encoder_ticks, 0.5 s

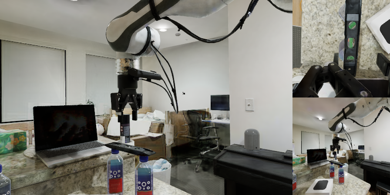R joints 1 -6 -2 -112 0 107 -7, 533 -3 293, 0 0 -100, -12 99 0, 69. Camera 23 399 365, 72 -70 1, -70 -72 -1
2063,1981,2027,776,2048,3263,1973,69

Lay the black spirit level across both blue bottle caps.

2063,1983,2027,802,2049,3237,1973,69
